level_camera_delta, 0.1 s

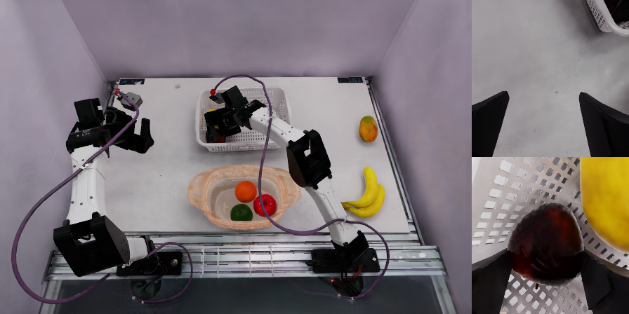R -91 905 615, -62 74 25, 72 41 57, 73. L -314 744 509, 31 65 69, 92 -2 -40, 84. Camera 959, -2 86 50, 100 2 0

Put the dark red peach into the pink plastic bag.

R506483504498500498460 L500500500500500500501
